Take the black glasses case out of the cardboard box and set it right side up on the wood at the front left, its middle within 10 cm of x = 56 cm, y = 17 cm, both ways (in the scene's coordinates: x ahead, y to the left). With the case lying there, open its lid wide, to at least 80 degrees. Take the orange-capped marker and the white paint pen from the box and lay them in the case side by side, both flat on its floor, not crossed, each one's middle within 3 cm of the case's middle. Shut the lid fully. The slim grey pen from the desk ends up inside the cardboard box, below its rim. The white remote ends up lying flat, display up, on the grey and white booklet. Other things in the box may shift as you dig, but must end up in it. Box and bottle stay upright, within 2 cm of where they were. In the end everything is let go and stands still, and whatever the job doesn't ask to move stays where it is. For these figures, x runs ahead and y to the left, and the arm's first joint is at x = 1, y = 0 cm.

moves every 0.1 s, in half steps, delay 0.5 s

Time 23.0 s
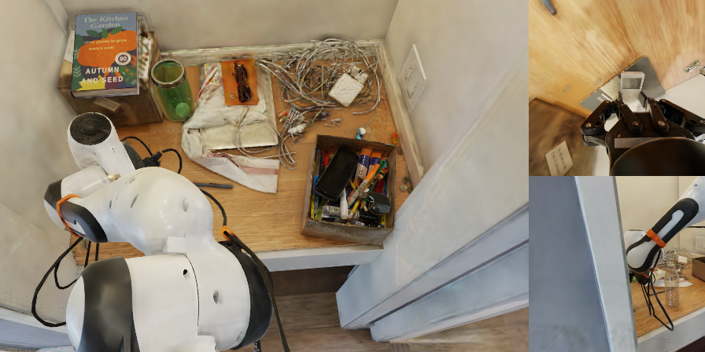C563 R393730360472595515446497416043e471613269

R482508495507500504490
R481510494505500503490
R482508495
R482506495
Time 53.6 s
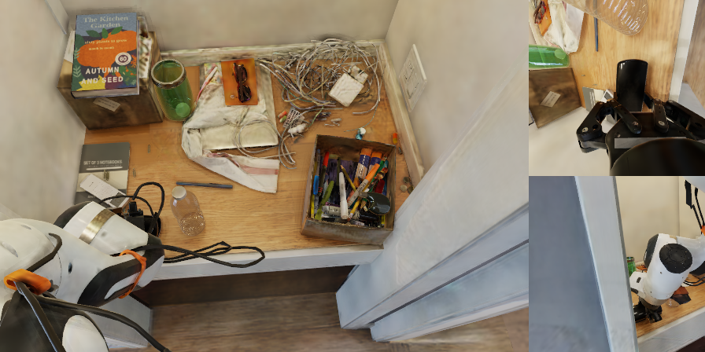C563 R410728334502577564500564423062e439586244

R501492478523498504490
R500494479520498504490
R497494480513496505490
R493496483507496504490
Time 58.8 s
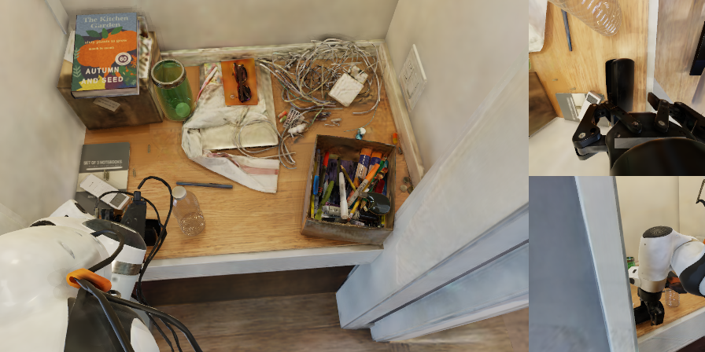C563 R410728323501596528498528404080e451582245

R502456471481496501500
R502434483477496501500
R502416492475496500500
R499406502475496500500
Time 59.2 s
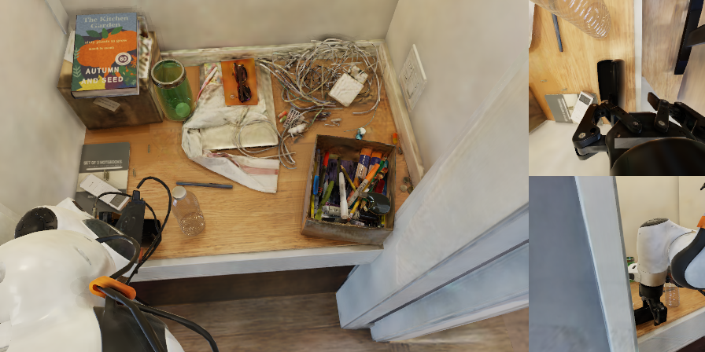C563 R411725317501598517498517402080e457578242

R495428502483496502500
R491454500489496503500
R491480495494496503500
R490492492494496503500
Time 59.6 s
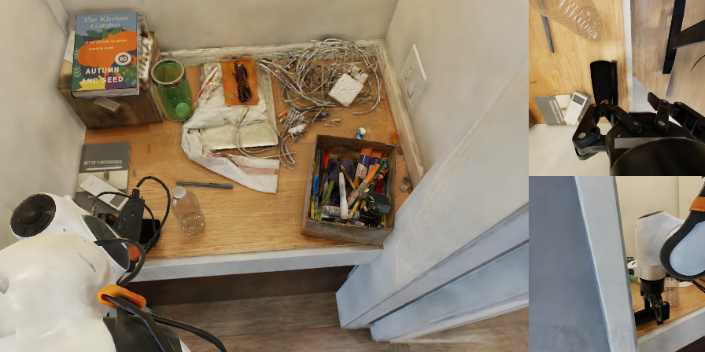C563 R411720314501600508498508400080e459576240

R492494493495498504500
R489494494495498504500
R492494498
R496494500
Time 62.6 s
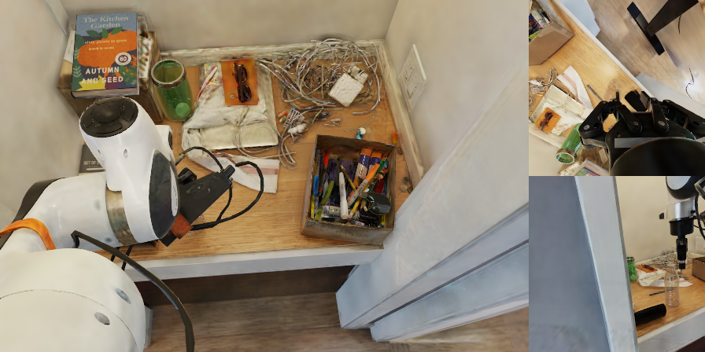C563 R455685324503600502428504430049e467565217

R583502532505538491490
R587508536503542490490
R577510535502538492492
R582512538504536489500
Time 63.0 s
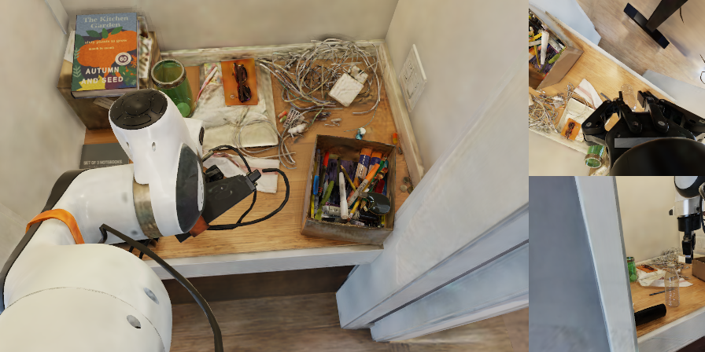C563 R465683327506600504418507443032e468565217

R589514542504536484500
R584516539504534484500
R587518541505536482500
R592520544505538482500
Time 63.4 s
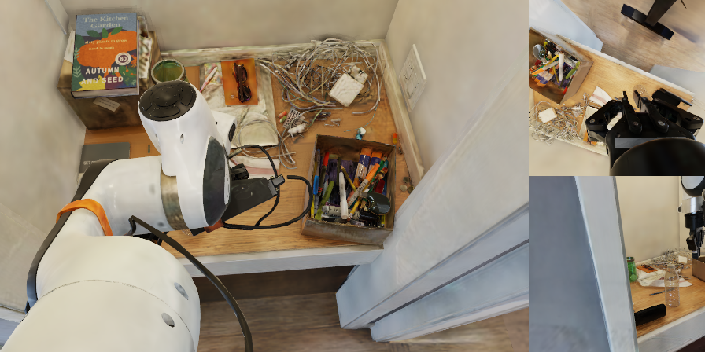C563 R477682330509600504409510460022e470565219

R586520543505534482500
R589524546504536480500
R590526547504536480500
R584528546504534480500
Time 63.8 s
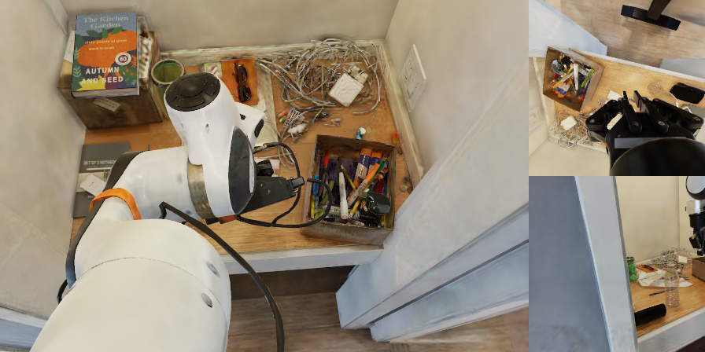C563 R490683335516599504404517477022e473567224

R585530549504534480500
R587530550504536480500
R582528550506534481500
R586528552505534478500
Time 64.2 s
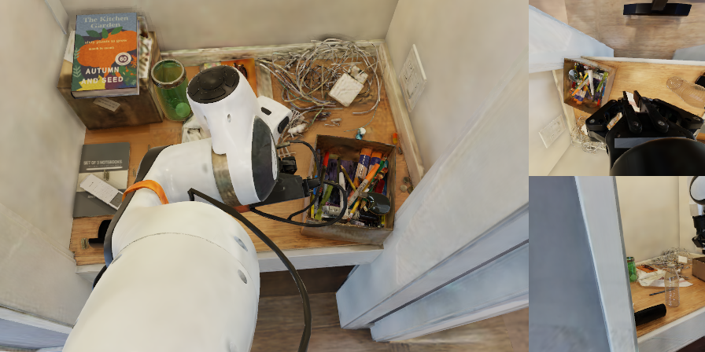C563 R501684338523597503403524492022e476570229

R588528551505536478500
R582528550505534478500
R586528552505534478500
R589530553506536476500
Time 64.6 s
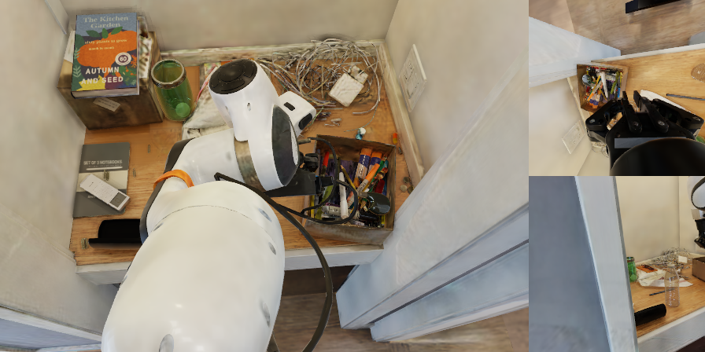C563 R514687344531595500406531511022e479575236

R584528551506534476500
R588532553505534475500
R590536552505536473500
R579532548505532475500
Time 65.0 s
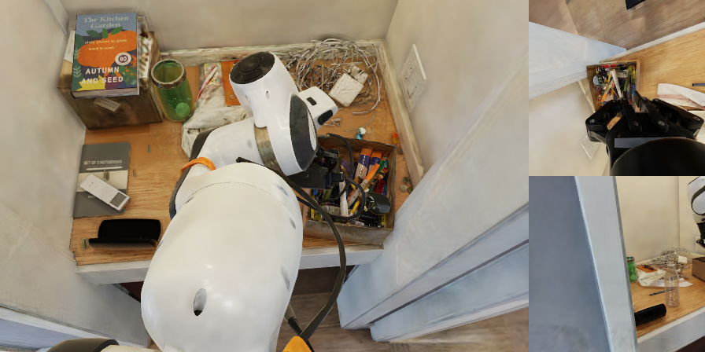C563 R525690348537593497410536525022e481580243

R570546543501532473500
R558552536498530474500
R550554534498528474500
R538544530498520478500
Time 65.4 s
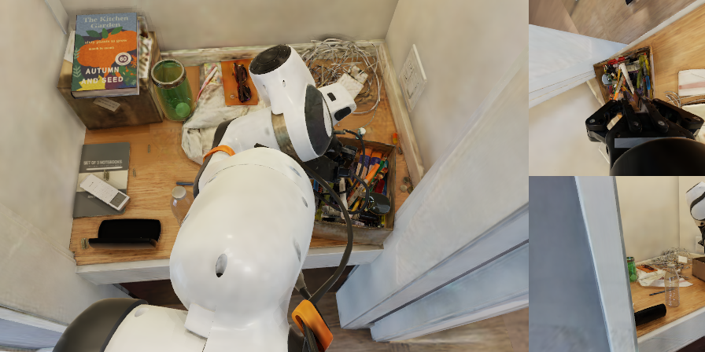C563 R536693353543590492419542541022e483587250

R531540526498516478500
R524534518497514480500
R521530516496512482500
R517526514498510483500
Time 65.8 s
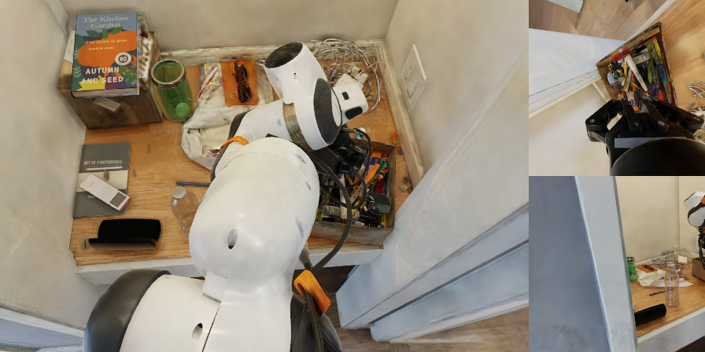C563 R544699356547587484430548553022e484596258

R516524513498508483500
R515522510498508483500
R515522510497508485500
R515522510497508485500
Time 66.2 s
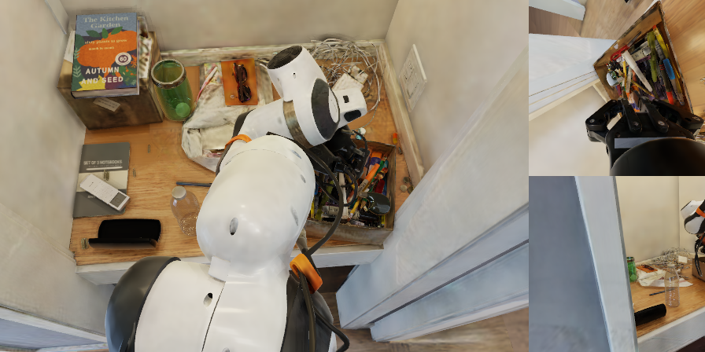C563 R547705357549584478437552557022e484605263

R512518511499506486500
R511514513501504487500
R508508511501502489500
R509504509501502489500
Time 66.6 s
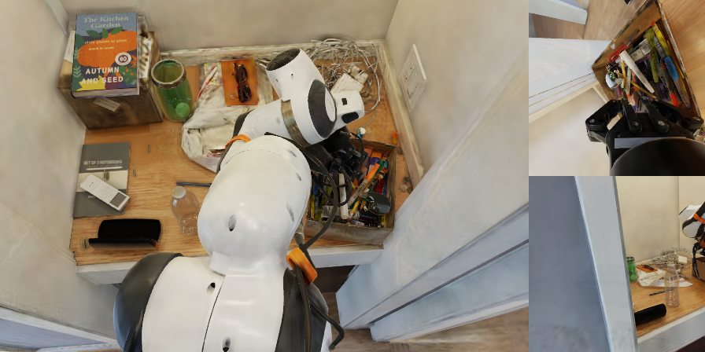C563 R548707357551583475440554558022e484609265

R508502507501502489500
R508504507501502489500
R506504506500500491500
R504504505499500493500
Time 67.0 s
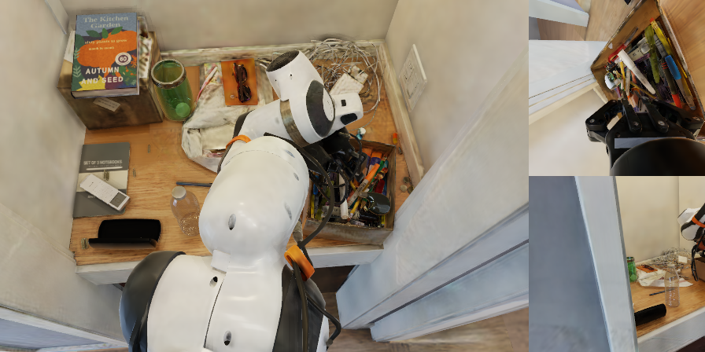C563 R548709357551582474442556559022e484612267

R505502503
R505500503
R504498500
R503496499
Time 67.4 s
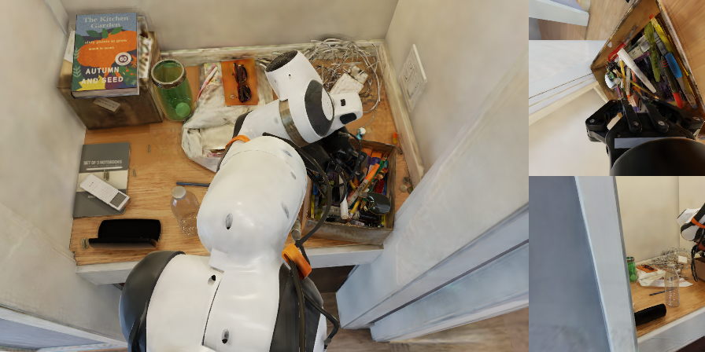C563 R549709358553580474444557560022e483613267

hold
hold
hold
hold
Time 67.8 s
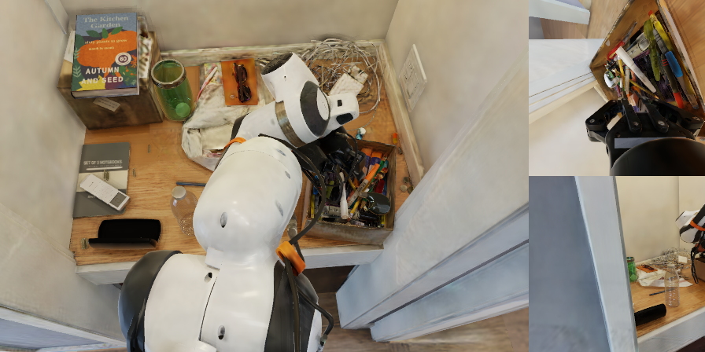C563 R549710359555579474445558560022e483614268

R506514494
R514524492
R515526490
R519528490
R517528493
R515526497
R513526501
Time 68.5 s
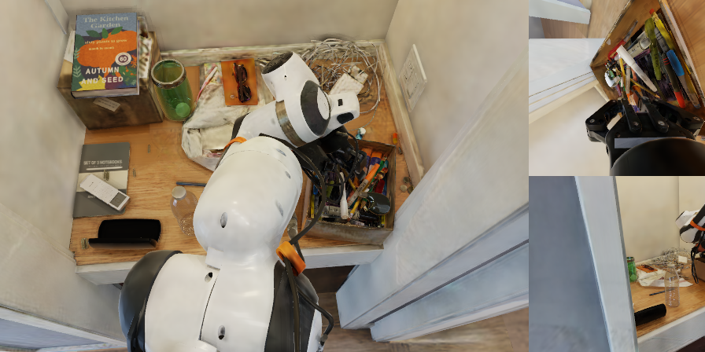C563 R550710358555579473445558560022e483614268

R511522501
R512522502
R512522502
R512522502
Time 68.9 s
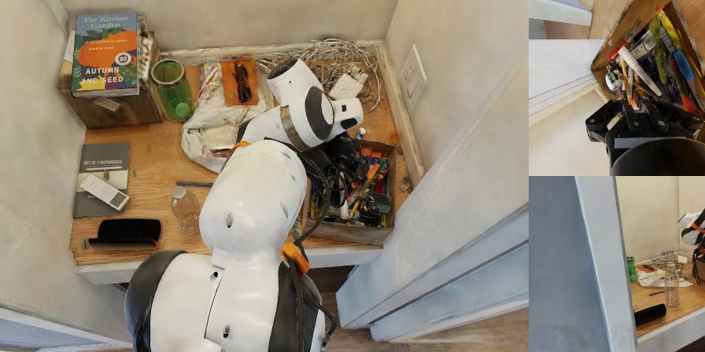C563 R552713356555579471446559560022e484616268

R510518503
R507514504
R505512503
R505512503
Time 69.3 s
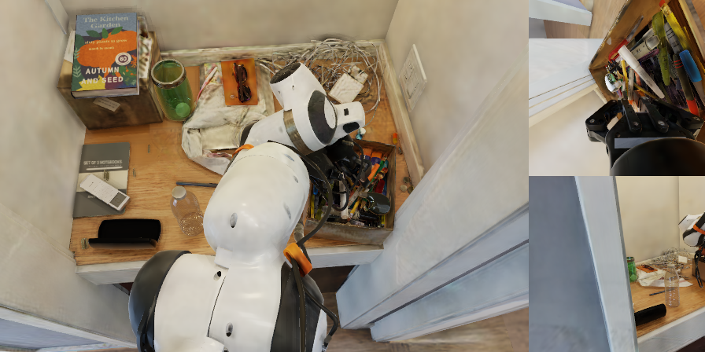C563 R554715355555578471446560559022e484617268

R506512501
R504510497
R505508496
R503506495
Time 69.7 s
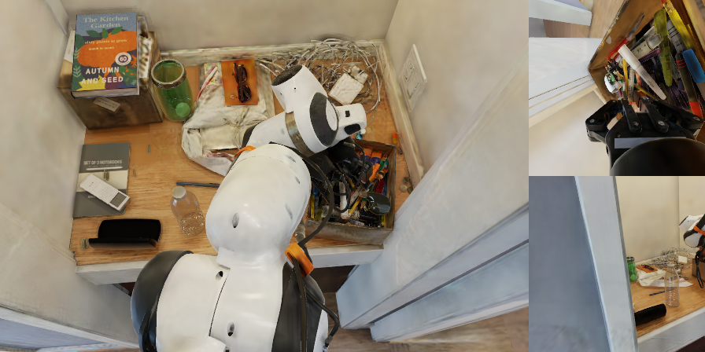C563 R554716356555579472446559560022e485617268

R503506495
R503506495
R503506495500500500478
R503506495500500500478
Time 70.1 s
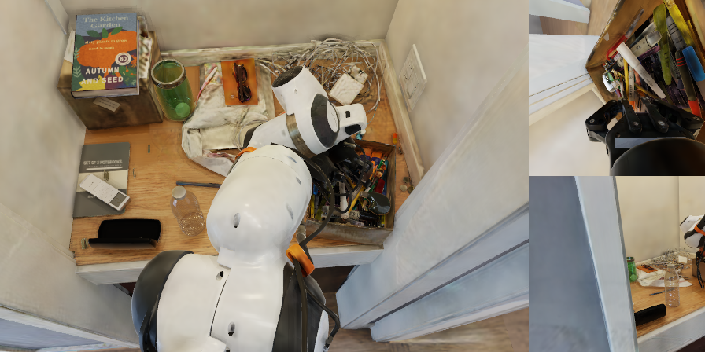C563 R554717356555579473445558560022e485617268

R502506492500500500482
R500502496500502500490
R497500496500502500490
R497500496499502502490
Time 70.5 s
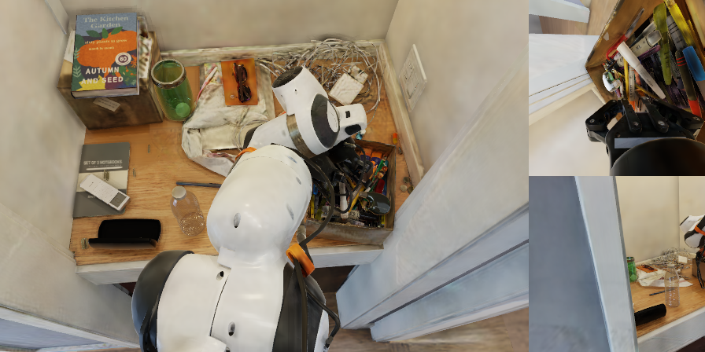C563 R554717356555579474445558560014e485617268

R497500496
R497500496
R497500496
R497500496
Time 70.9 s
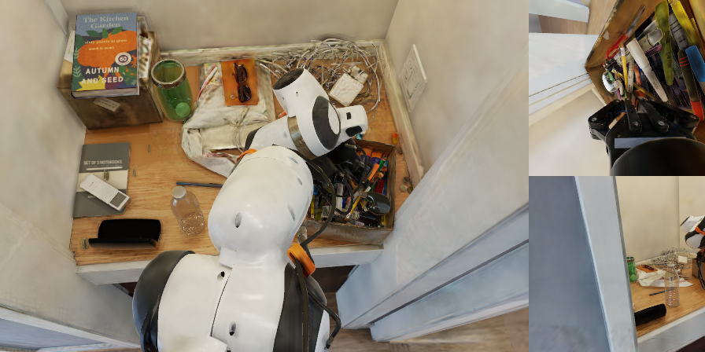C563 R555717356555579474445558560010e485617268

R497500496
R497500496
R497500496
R497500496
R497500496
R497500496
R497500496
R497500496
R501492503499494502490
R505484512499488502490
R493462517499488502490
R481442522500490500490
R473406517504496502490
R462378511504502505490
R435364494504512509490
R408362481505518512490
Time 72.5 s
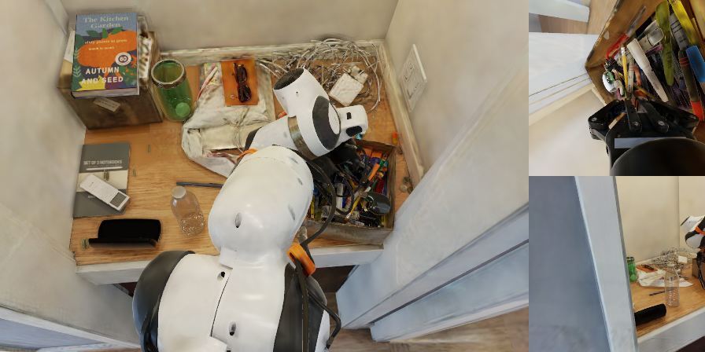C563 R555717356555579474444558559010e485616268

R390392476505518512490
R381424476505516512490
R382450474506516510490
R410470478503512506490
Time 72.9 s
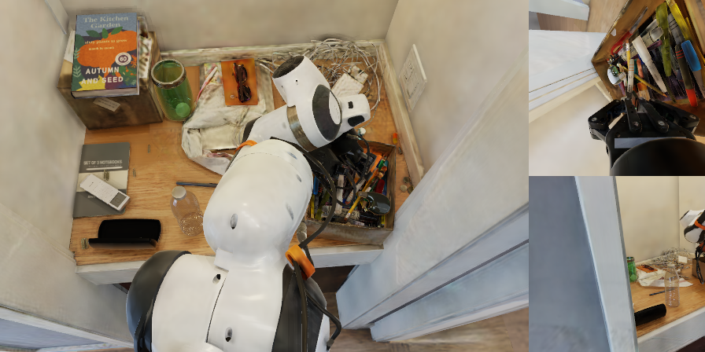C563 R553705358554580475445556562010e484611266

R414470478503512506490
R410468478503514506490
R401462477505514507490
R416462483504510505490
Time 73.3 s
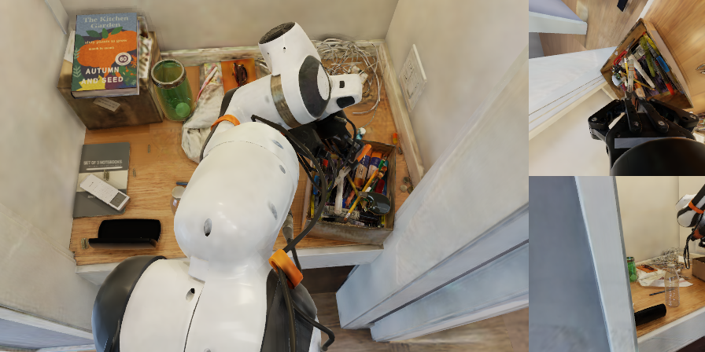C563 R539693356547584473448551568010e480602263

R412458481506512506490
R407458479505514507490
R399458477505514507490
R417462482504510505490
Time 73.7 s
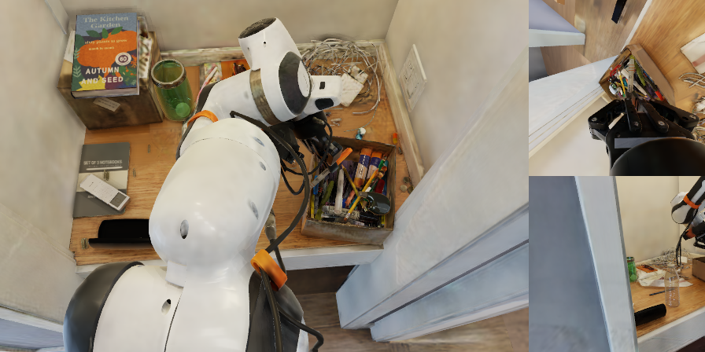C563 R528691353543586471452549572010e476597260

R414462482504512505490
R409462480505514507490
R400462479507516508490
R418464483506512506490
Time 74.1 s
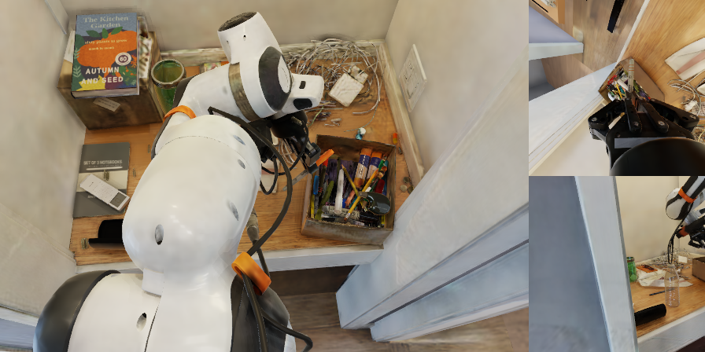C563 R516688351539587470455546577010e473593258

R415464481504510505490
R409466480503512506490
R398466478505514507490
R416468483506512506490
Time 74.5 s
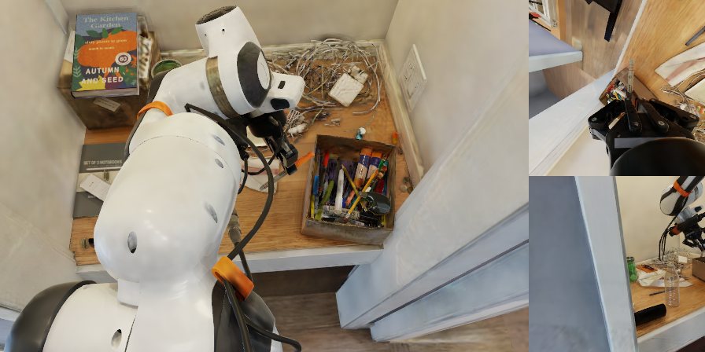C563 R505685349534589470459543580010e470590255

R414468482506512506490
R409470482505514507490
R399470481505514507490
R417472484504510505490
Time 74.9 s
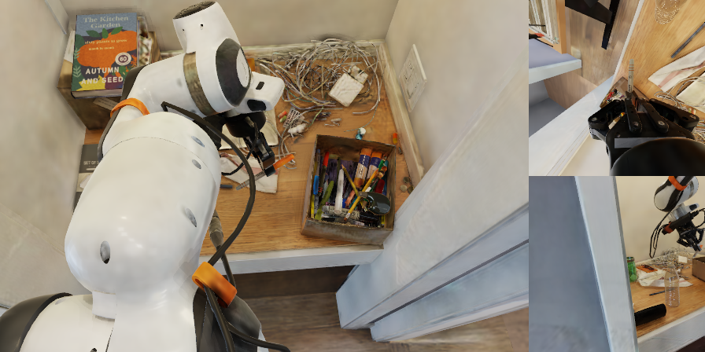C563 R492683347529591470464540584010e468587252

R415474485504512505490
R410476485505514507490
R399476484505516507490
R419476485503510506490
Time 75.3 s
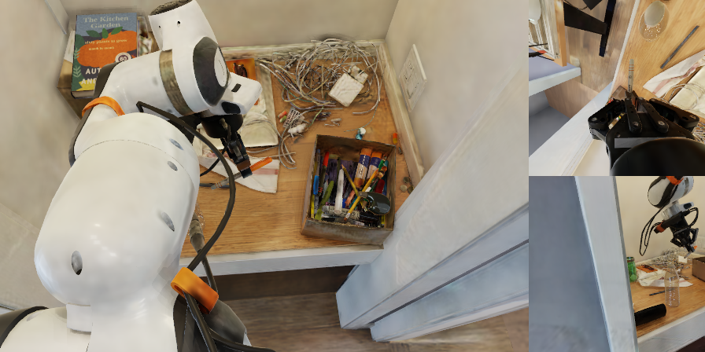C563 R480681345525592470468537587010e465585250

R415478485504510505490
R410478485505512507490
R399480484505516507490
R418480487506512506490
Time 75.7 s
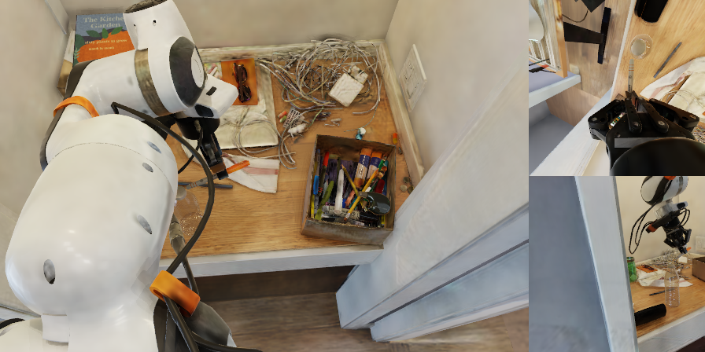C563 R470680344521593470473535590010e463583249

R415480488506512506490
R410482489508512507490
R400482491507514508490
R418484496508510507490
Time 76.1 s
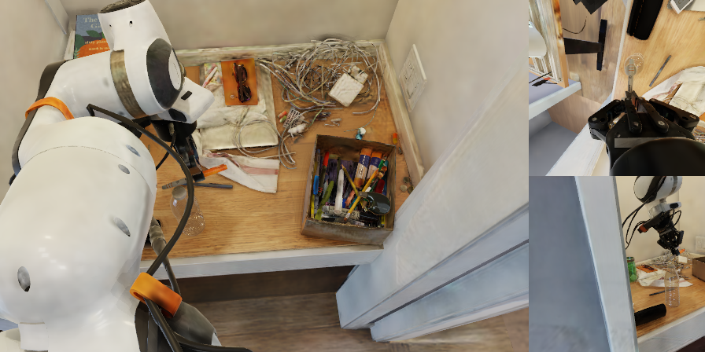C563 R458680342516594471478533592010e461582248

R413484496508512507490
R409486496510514508490
R398488494511516508490
R417486498510512508490
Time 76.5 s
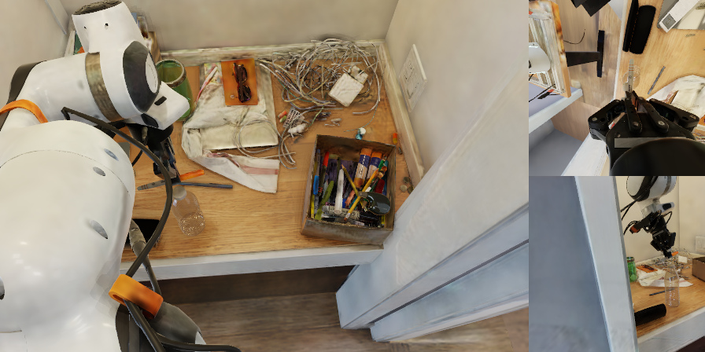C563 R444680340512595471483531594010e458582247

R418498496510512508490
R416512495509514509490
R408522493509516509490
R426516494508512507490
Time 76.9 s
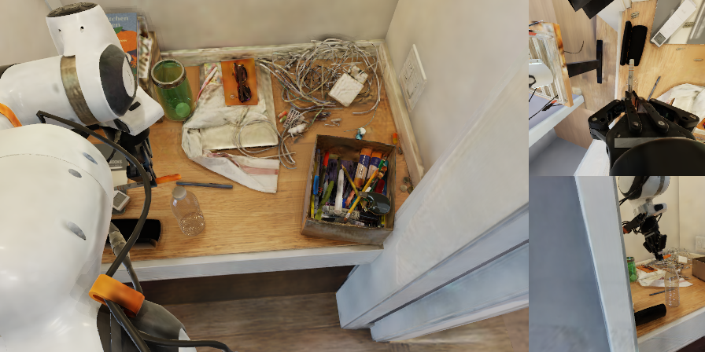C563 R434680339508596472489529595010e456582246

R438534496504508505490
R448552499500504504490
R451572503495502504490
R459560507
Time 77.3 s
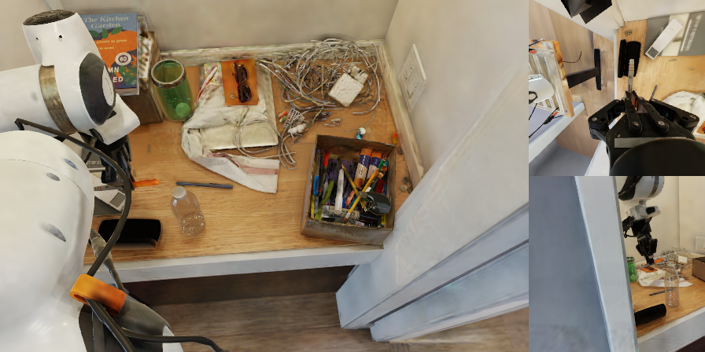C563 R423683337504596474494526596010e454581245

R465566510
R470568513498502504490
R472576514498502504490
R473560515
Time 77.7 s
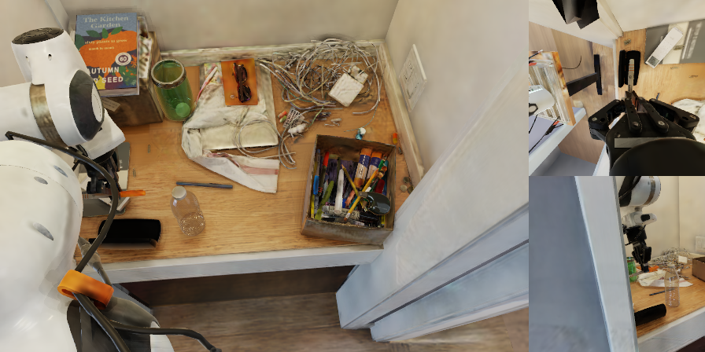C563 R417690335502596473497527596010e452583247

R474564513498500504490
R474564513
R473564515500500504490
R473558515
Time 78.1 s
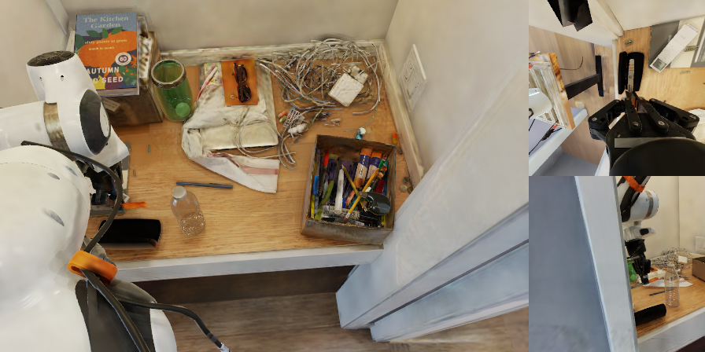C563 R416703333502595469497531595010e450588251

R474538518501500503490
R474530518
R474522518
R475520516
